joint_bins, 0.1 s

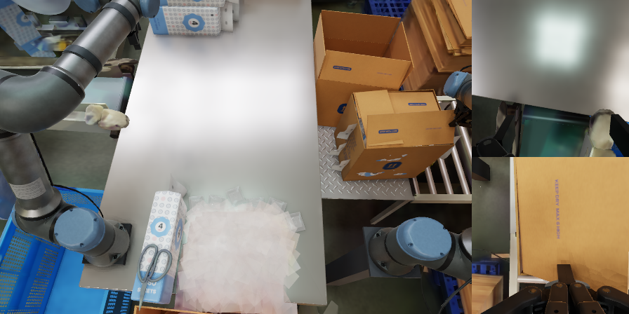R joints -110 -106 -110 -56 94 -113, 459 -760 401, -1 8 -100, 100 5 0, 1. L joints 72 -68 72 -94 -90 62, 660 402 595, 0 0 -100, -99 -15 0, 88. Camera -201 27 1415, 44 2 -90, 3 -100 -1

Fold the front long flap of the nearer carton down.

132 127 125 133 123 132 1 128 128 128 128 128 128 255
